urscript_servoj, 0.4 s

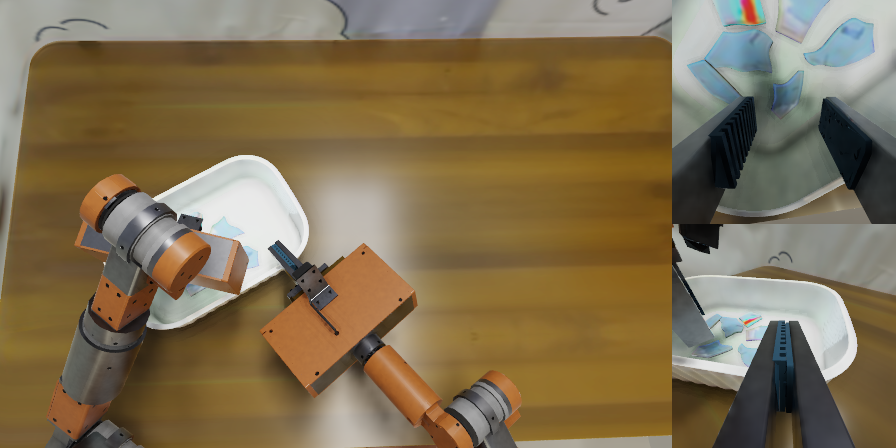R joints 96 -102 -119 -97 8 39 -17, 410 95 83, 74 59 -34, 63 -78 0, 0. L joints -110 -102 126 -114 -4 137 -25, 396 210 59, 0 0 -100, -27 -96 0, 41. Camera 254 55 768, 27 -4 -96, -4 -100 3
servoj([1.6739, -1.7819, -2.0784, -1.6892, 0.1432, 0.6798, -0.2882]) # right
rq_move(255) # right
servoj([-1.9243, -1.7803, 2.1982, -1.9982, -0.0676, 2.3993, -0.4385]) # left
rq_move(136) # left

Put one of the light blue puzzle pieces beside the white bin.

servoj([1.6740, -1.7739, -2.0819, -1.6733, 0.1510, 0.6613, -0.2852]) # right
servoj([-1.8780, -1.7491, 2.2118, -1.9560, -0.0569, 2.3090, -0.4266]) # left
rq_move(139) # left
